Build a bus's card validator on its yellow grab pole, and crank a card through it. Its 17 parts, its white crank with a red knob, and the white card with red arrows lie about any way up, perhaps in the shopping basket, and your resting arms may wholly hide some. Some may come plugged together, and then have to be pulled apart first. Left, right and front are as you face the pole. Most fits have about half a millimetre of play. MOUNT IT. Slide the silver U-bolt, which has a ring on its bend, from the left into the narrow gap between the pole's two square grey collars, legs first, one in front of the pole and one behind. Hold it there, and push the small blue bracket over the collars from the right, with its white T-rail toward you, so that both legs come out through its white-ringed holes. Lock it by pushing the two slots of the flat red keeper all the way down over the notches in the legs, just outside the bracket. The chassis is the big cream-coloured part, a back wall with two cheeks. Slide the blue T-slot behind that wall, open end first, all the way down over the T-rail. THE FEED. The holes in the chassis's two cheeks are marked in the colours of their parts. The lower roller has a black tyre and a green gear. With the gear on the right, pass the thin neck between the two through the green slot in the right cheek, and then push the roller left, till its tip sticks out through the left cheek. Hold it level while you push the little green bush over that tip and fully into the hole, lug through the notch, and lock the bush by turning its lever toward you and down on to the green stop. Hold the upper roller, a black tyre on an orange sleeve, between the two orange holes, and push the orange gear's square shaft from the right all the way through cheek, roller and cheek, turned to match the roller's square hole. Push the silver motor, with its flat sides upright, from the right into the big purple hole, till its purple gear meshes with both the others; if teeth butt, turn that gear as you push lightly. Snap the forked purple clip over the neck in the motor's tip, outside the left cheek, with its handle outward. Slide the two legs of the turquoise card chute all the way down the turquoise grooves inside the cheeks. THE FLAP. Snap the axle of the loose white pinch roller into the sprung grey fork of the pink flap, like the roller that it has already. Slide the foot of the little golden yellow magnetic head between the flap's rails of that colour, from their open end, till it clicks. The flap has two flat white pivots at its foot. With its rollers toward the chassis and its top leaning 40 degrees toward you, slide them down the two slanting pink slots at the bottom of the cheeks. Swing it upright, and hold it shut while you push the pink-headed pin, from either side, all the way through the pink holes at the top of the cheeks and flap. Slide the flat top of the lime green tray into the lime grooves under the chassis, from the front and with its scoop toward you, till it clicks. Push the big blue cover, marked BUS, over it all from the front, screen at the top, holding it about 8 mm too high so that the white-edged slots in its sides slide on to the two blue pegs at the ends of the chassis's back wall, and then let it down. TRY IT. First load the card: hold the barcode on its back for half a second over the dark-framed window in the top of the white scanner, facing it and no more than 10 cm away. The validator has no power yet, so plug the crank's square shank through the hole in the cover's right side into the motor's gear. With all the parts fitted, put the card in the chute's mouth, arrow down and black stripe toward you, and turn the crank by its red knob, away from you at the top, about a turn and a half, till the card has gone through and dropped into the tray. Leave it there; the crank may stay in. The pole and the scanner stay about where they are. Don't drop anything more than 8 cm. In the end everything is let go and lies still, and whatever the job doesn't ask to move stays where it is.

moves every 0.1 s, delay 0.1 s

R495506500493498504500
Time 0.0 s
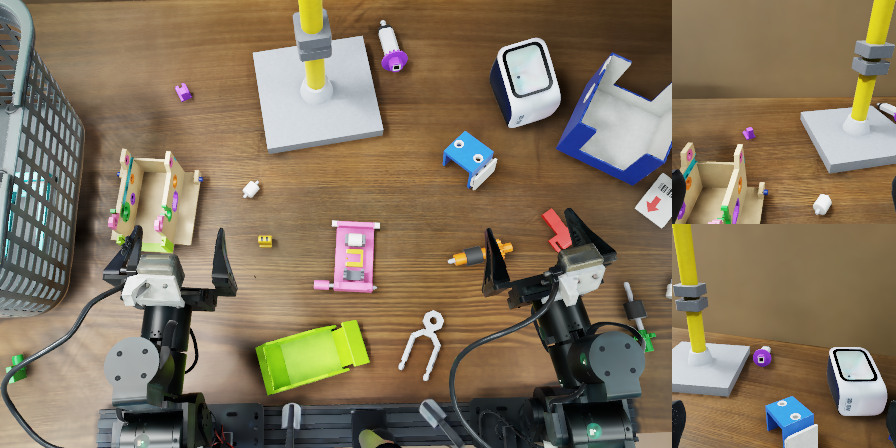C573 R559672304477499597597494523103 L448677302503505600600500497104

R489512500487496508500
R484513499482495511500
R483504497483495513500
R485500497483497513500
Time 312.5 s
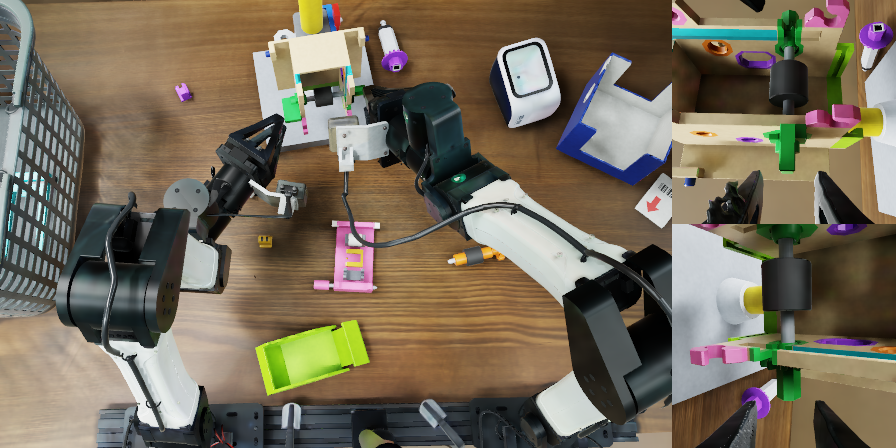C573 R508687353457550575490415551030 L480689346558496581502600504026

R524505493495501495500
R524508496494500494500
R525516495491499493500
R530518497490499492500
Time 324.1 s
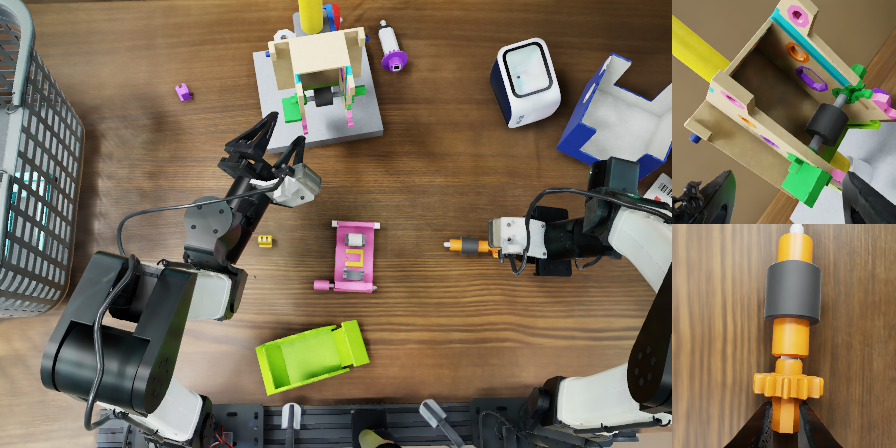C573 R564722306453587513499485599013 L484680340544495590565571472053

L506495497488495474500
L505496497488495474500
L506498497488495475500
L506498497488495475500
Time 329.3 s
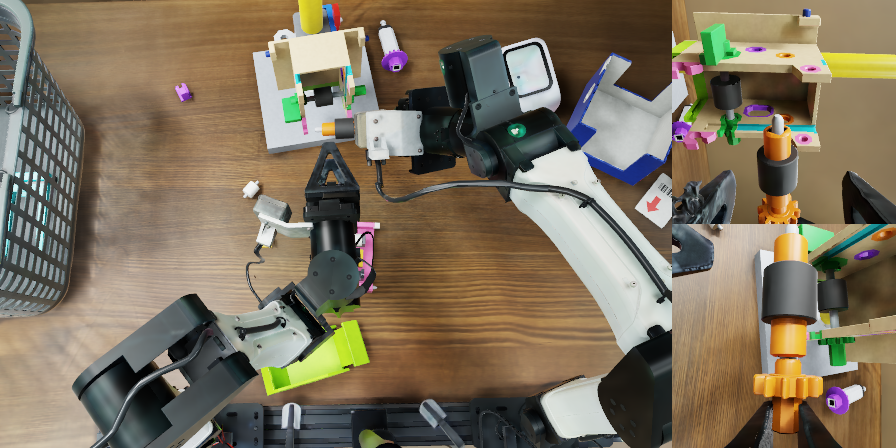C573 R512676337448574542492446584013 L495674327494499600498400499053

R487500505 L506505501
R487501505502501500490 L503503500
R489501505 L502502500
R492502504
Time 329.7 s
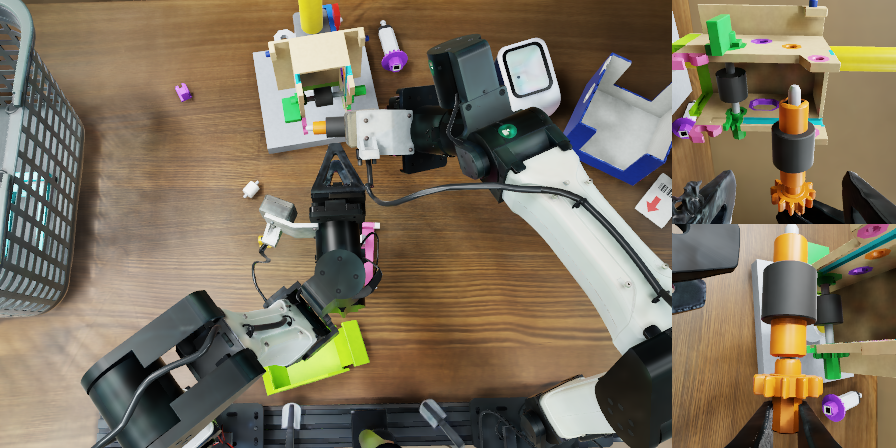C573 R510675337447573543492445583013 L497675328494500600499400500053

R494503504
R495503504
R495503504
R494503504
R495503504
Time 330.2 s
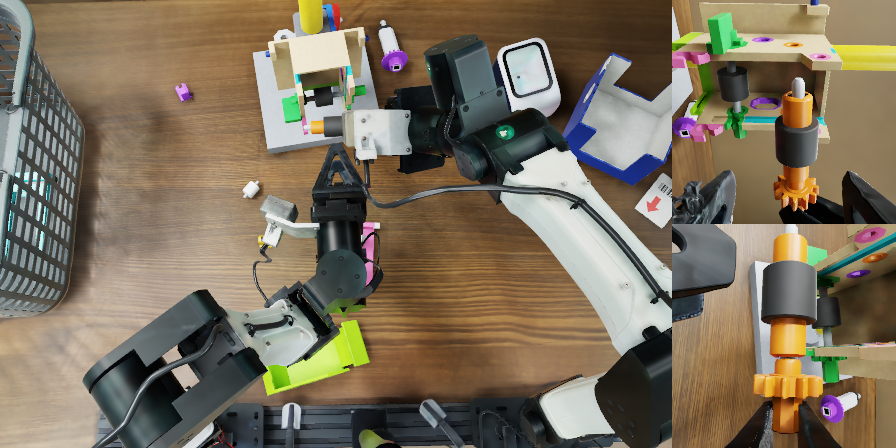C573 R509675337448573544492445583013 L497676328494500600499400500053

R496503503
R498501502
R499500502
hold
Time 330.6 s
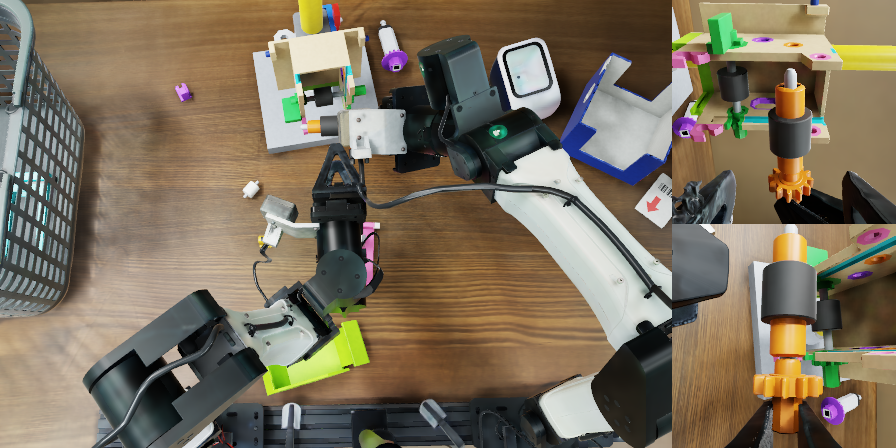C573 R508676338448573544493445583013 L497676328494500600499400500053

hold
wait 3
L498499505500501499500
L497498508
L496497510500503498500
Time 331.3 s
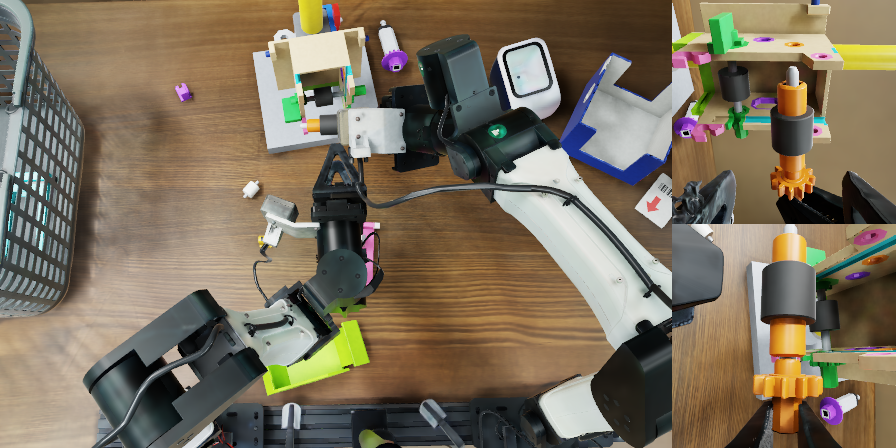C573 R508676338448573544493445583013 L497676328494500600500400500053

L495496512501503497500
L496495511501504497500
L497494510502504496500
L497493511502504496500
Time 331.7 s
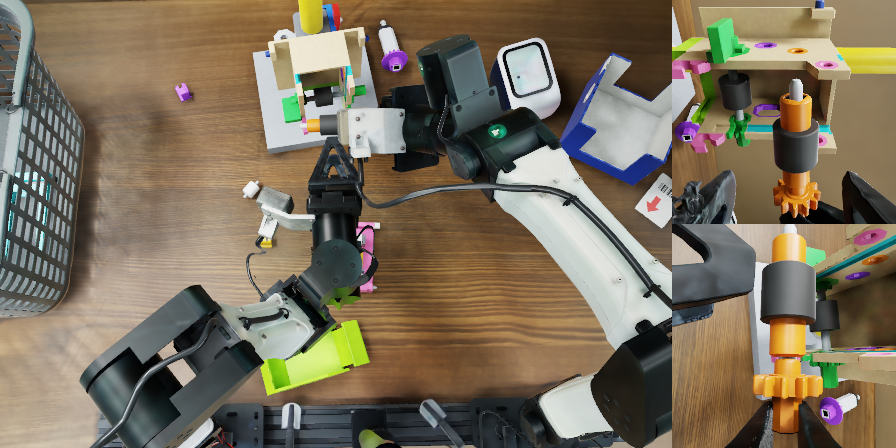C573 R508676338448573544493445583013 L496676331496501600501400501053

L497493509502503496500
L499493507501503496500
L500495504501502496500
L499494503501502496500
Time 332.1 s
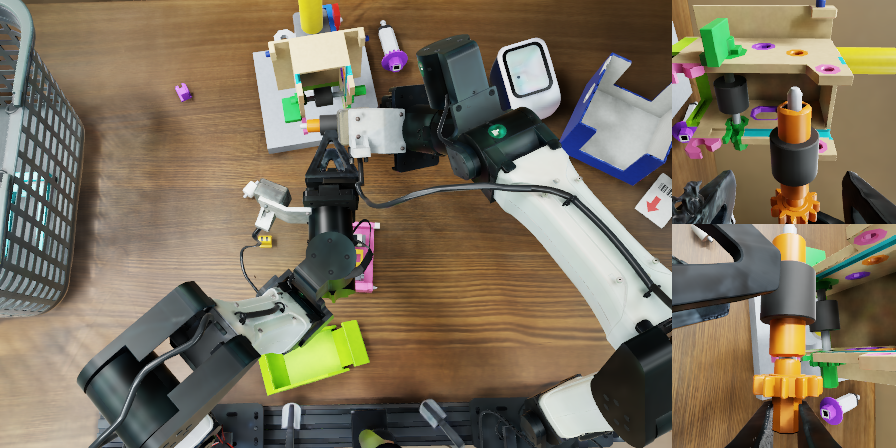C573 R508676338448573544493445583013 L495676333498501600500400501053

L498494503502501496500
L497494502502501496500
L498494502502501497500
L499495501
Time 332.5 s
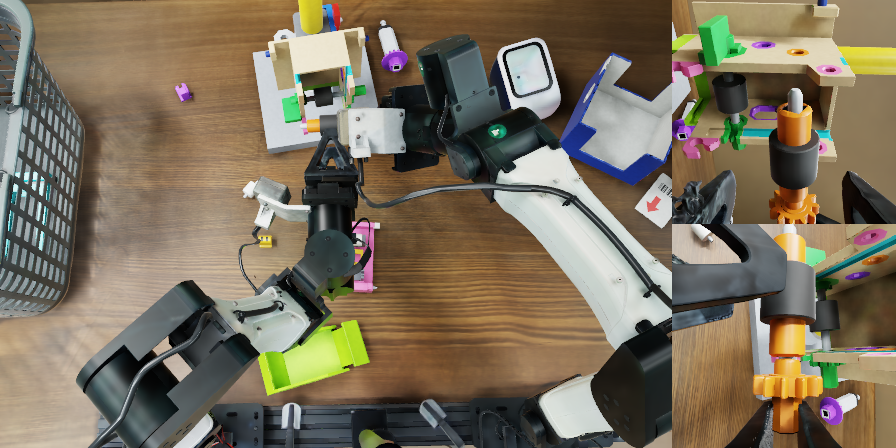C573 R508676338448573544493445583013 L495676333498501600498400501053

L499496500
L499497499
L499497499
L499498499
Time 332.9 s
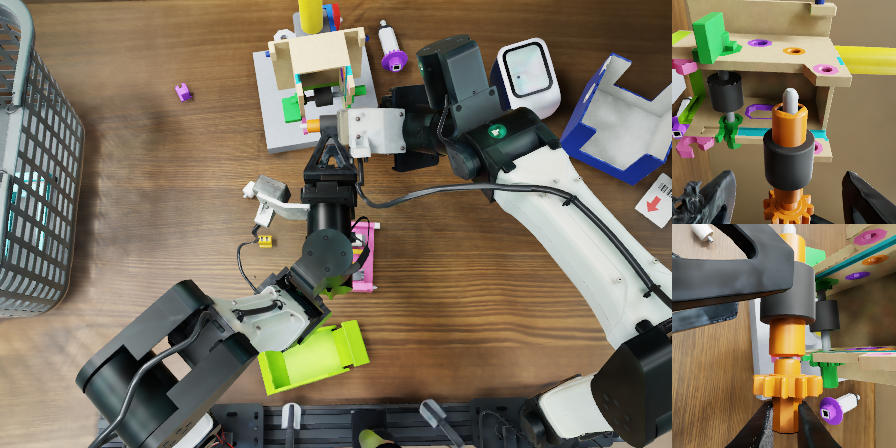C573 R508676338448573544493445583013 L495675333499500600497400500053

L498499499
hold
hold
hold
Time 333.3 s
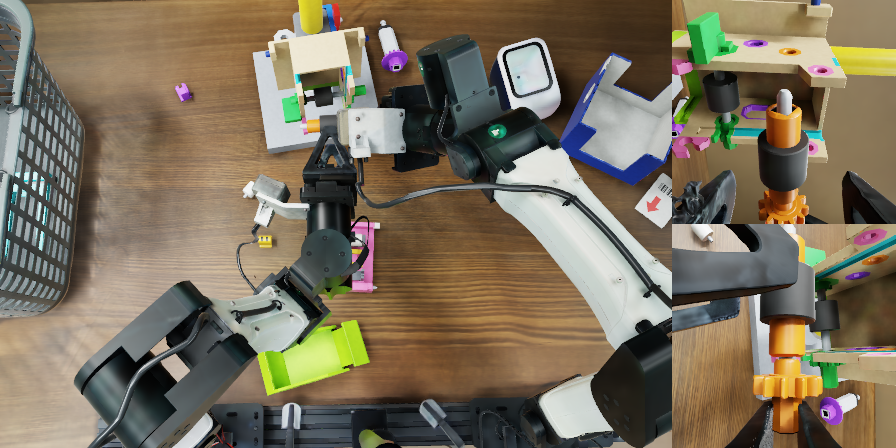C573 R508676338448573544493445583013 L495674333499499600496400499053

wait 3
L499502500
L499502499
L499502504
L500502508
L501501508
L504501509
L506501511
